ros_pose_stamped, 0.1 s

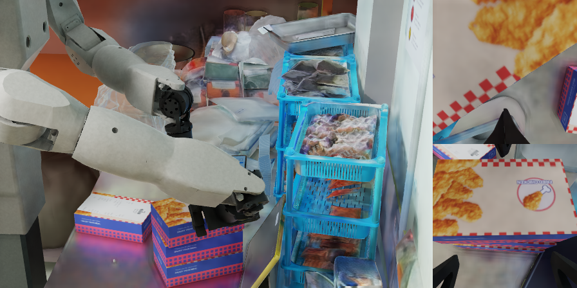R 574 -264 174, -35 63 -69, 87 50 1, 90. L 491 -113 155, 10 -15 -98, -98 13 -12, 0. Camera 685 -1462 938, -8 89 -44, 100 9 0
right_pose: {position: {x: 0.5742, y: -0.2637, z: 0.1741}, orientation: {x: -0.460, y: -0.796, z: -0.201, w: 0.339}}
right_gripper: {position: 0.0898}
left_pose: {position: {x: 0.4913, y: -0.1133, z: 0.1546}, orientation: {x: 0.655, y: -0.751, z: 0.089, w: 0.011}}
left_gripper: {position: 0.0000}

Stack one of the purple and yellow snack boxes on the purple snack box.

right_pose: {position: {x: 0.5694, y: -0.2533, z: 0.1507}, orientation: {x: -0.460, y: -0.795, z: -0.200, w: 0.341}}
right_gripper: {position: 0.0900}
left_pose: {position: {x: 0.4930, y: -0.1204, z: 0.1351}, orientation: {x: 0.654, y: -0.751, z: 0.092, w: 0.012}}
